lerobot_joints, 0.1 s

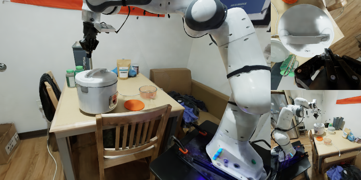R joints 13 33 21 -63 -11 103 2, 679 333 375, 15 8 -99, -47 88 0, 0. Camera -56 621 521, 68 -60 -41, -64 -77 6
{"j1.pos": 12.6, "j2.pos": 33.0, "j3.pos": 20.8, "j4.pos": -62.9, "j5.pos": -11.2, "j6.pos": 103.5, "j7.pos": 1.7, "grip.pos": 0}

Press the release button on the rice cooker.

{"j1.pos": 14.3, "j2.pos": 39.1, "j3.pos": 20.4, "j4.pos": -56.9, "j5.pos": -12.5, "j6.pos": 99.6, "j7.pos": 1.4, "grip.pos": 0}
